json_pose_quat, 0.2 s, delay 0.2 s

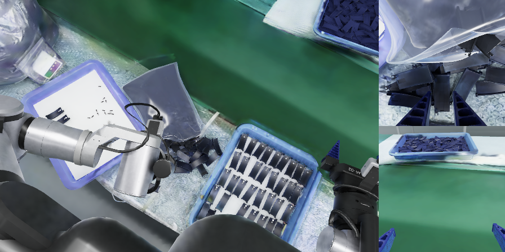R 538 -213 113, 95 16 -27, 17 -99 1, 103. L 241 228 29, 23 10 -97, 40 -92 0, 25. Camera 122 44 898, 29 18 -94, 53 -85 0
{"right": {"position": [0.538, -0.213, 0.113], "rotation": [0.048, -0.795, -0.071, -0.601], "gripper": 0.103}, "left": {"position": [0.241, 0.228, 0.029], "rotation": [0.027, -0.971, -0.203, -0.127], "gripper": 0.025}}

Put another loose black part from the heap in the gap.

{"left": {"position": [0.238, 0.228, 0.015], "rotation": [0.027, -0.971, -0.203, -0.125]}}
